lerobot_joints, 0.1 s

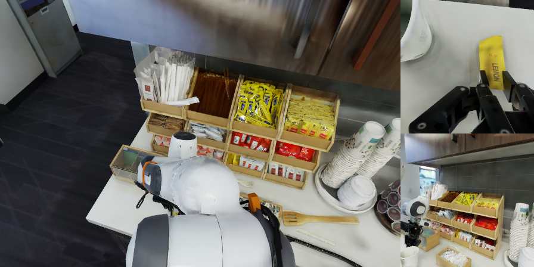R joints 2 28 22 -118 -4 126 19, 448 227 32, -35 -1 -94, -12 99 4, 24. Camera 128 22 947, 60 22 -77, 35 -94 1
{"j1.pos": 2.2, "j2.pos": 28.2, "j3.pos": 21.7, "j4.pos": -118.2, "j5.pos": -4.2, "j6.pos": 126.2, "j7.pos": 18.8, "grip.pos": 27}

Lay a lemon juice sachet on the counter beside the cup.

{"j1.pos": 3.2, "j2.pos": 26.0, "j3.pos": 20.6, "j4.pos": -122.5, "j5.pos": -6.6, "j6.pos": 131.3, "j7.pos": 21.0, "grip.pos": 0}
